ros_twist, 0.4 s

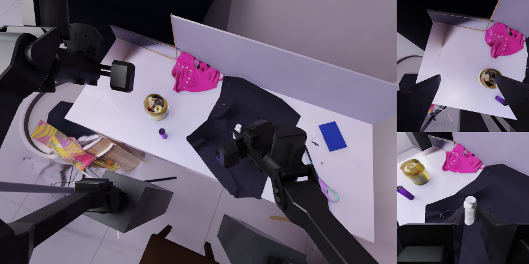R 307 -24 91, 53 62 -58, 69 -71 -13, 13. L 288 336 202, 49 9 -87, 18 -98 0, 86. Camera 99 20 627, 30 11 -95, 37 -93 0

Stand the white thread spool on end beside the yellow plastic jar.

right_twist: {linear: {x: 0.001, y: 0.004, z: -0.001}, angular: {x: 0.01, y: -0.03, z: 0.02}}
right_gripper: {position: 0.000}
left_twist: {linear: {x: 0.000, y: 0.000, z: 0.000}, angular: {x: 0.00, y: 0.00, z: 0.00}}
left_gripper: {position: 0.086}
